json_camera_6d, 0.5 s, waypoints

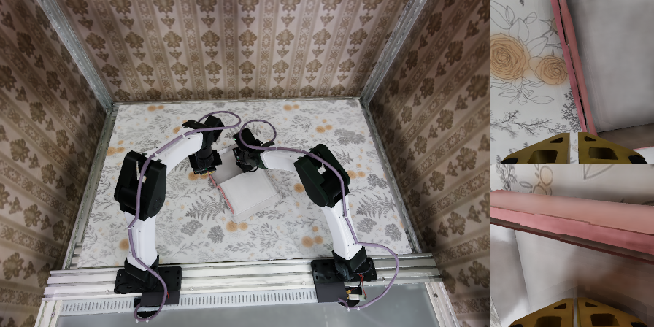R -21 -23 1090, -30 0 95, 37 92 11, 0. L -136 29 995, -1 48 88, 95 -27 16, 0. Camera 935, 1 -52 -86
{"right": {"position": [-0.021, -0.023, 1.090], "rotation": [0.878, -0.389, 0.279, 0.372, 0.921, 0.114], "gripper": 0.000}, "left": {"position": [-0.136, 0.029, 0.995], "rotation": [-0.311, -0.836, 0.452, 0.950, -0.266, 0.161], "gripper": 0.000}}

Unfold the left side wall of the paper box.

{"right": {"position": [-0.010, 0.003, 1.099], "rotation": [0.875, -0.405, 0.265, 0.409, 0.912, 0.040], "gripper": 0.000}, "left": {"position": [-0.140, 0.016, 0.995], "rotation": [-0.478, -0.752, 0.454, 0.878, -0.395, 0.269], "gripper": 0.000}}
